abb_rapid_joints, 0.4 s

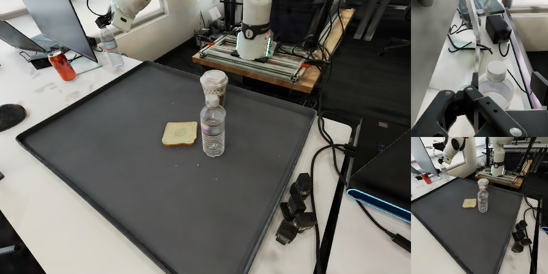R joints -24 16 -25 -130 -115 142 -30, 346 -543 201, -1 -91 -41, -100 1 0, 65. Camera 878 372 463, -54 -43 -73, -57 82 -6
MoveAbsJ [-23.8,15.7,-24.7,-130.0,-114.9,142.0,-30.1], vmax, fine, tool0;
g_MoveTo 65.4;

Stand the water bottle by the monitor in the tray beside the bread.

MoveAbsJ [-26.3,21.3,-24.9,-123.7,-116.2,145.7,-29.4], vmax, fine, tool0;
g_MoveTo 64.7;
